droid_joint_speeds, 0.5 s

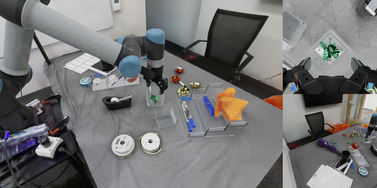R joints -213 -52 86 -123 -90 137, 647 -265 98, -1 1 -100, -16 99 1, 83. Camera 273 -731 613, 39 63 -67, 82 -57 -6

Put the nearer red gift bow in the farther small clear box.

[0.00, 0.00, 0.00, 0.00, 0.00, 0.00, 0.02]
